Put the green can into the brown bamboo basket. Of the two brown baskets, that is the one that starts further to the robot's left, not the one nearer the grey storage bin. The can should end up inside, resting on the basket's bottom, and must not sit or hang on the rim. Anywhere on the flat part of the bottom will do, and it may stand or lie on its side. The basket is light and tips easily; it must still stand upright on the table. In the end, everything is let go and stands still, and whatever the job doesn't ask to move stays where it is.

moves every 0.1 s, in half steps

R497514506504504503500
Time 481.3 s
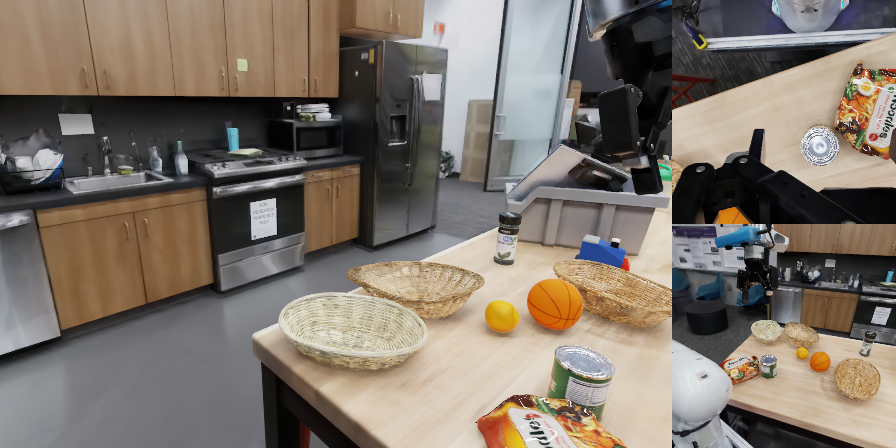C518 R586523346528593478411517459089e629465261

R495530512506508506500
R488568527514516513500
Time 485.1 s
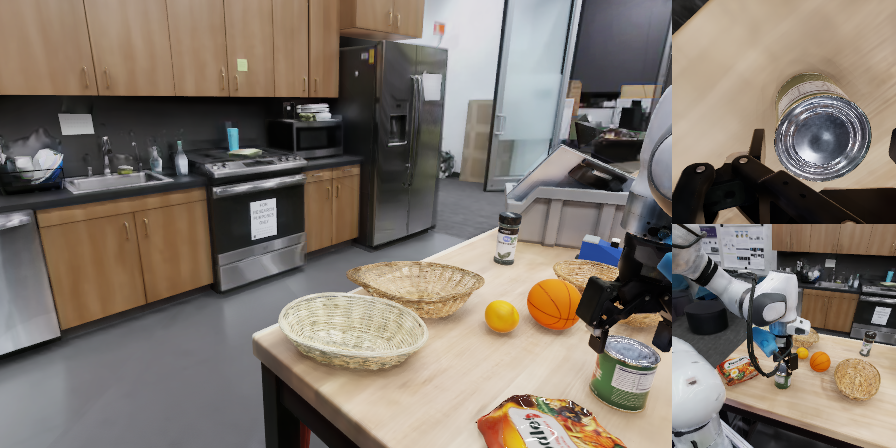C518 R599584364499600502400499493089e626465260

R508552507496492497500
R507530508496494497500
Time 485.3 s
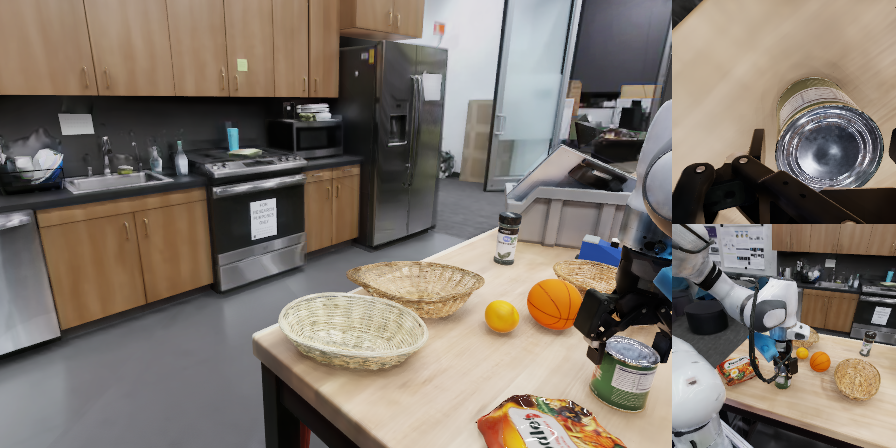C518 R599588364499600501400500493089e625464263

R506518506497494499500
R506510506497494499500
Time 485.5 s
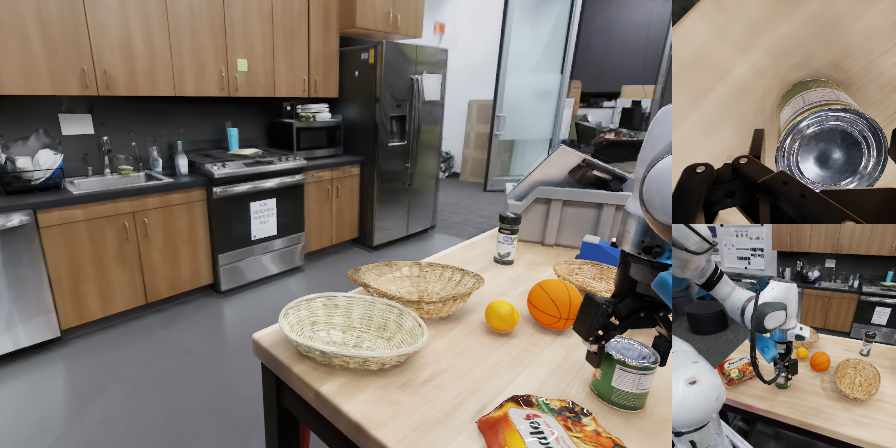C518 R599589365500600501400500493089e624463265

R506506506497492499500
R506504506497492499500
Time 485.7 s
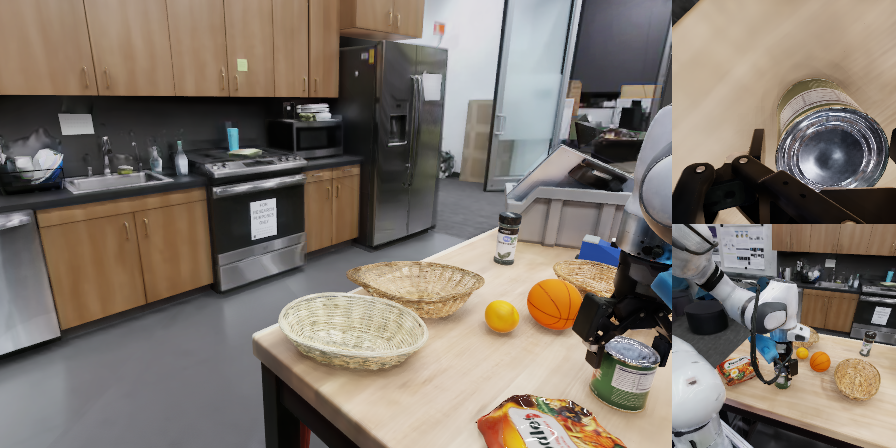C518 R599589365500600501400500493089e624463265

R506504506497492499500
R505504504497494499500
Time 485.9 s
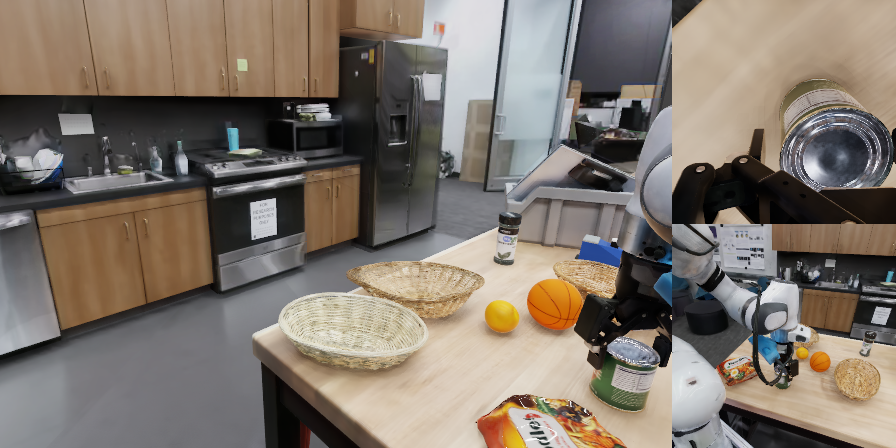C518 R600590365500600501400500492089e625463265

R500502504
R497500504
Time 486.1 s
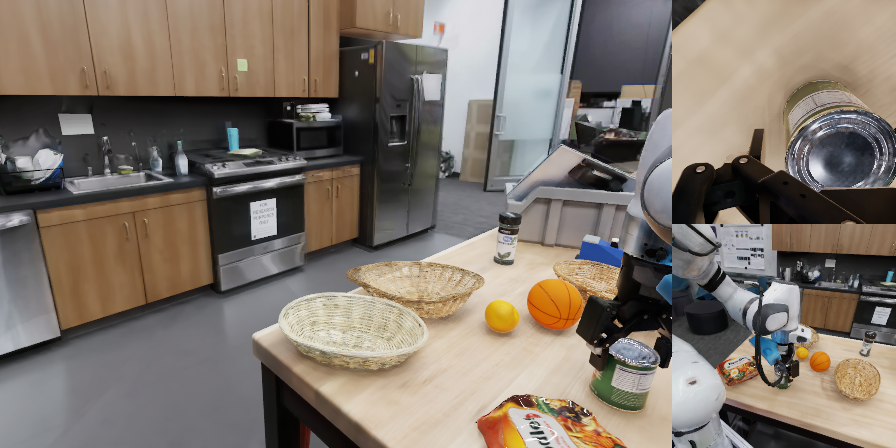C518 R600590365500600500400500491089e625463266

R496498505
R495496503
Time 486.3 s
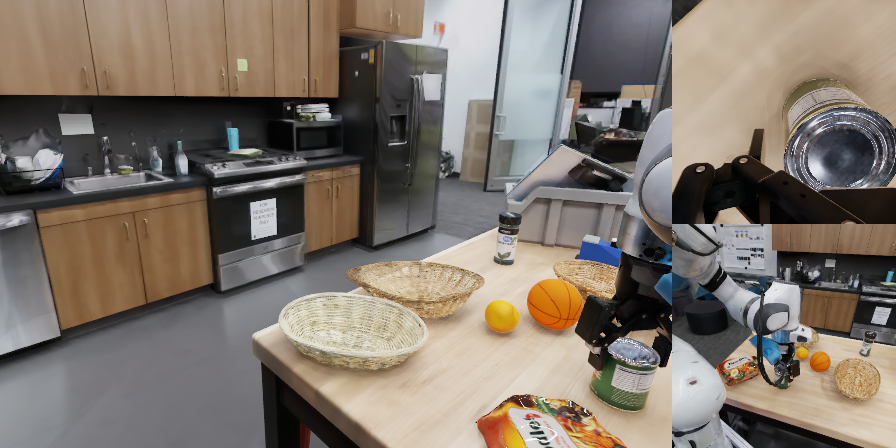C518 R600590365500600500400500490089e625462267

R497498502
hold
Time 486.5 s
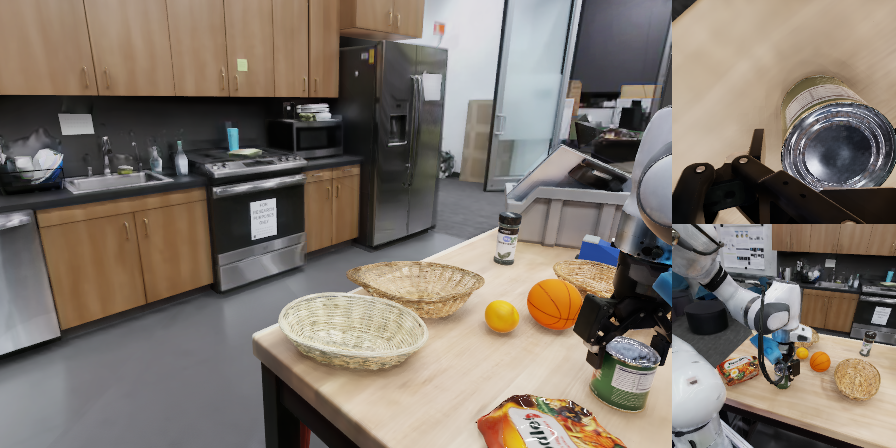C518 R600590365500600500401500490089e625462267

hold
hold
hold
